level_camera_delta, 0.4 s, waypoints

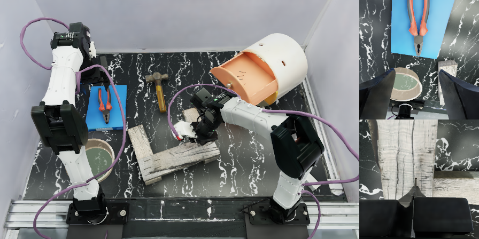R 82 879 413, -38 91 -16, -36 2 93, 0. L -301 758 572, -7 96 27, 97 1 23, 72. Camera 944, 0 86 50, 100 0 0

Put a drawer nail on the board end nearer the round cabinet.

R500498500501500500499 L500500500
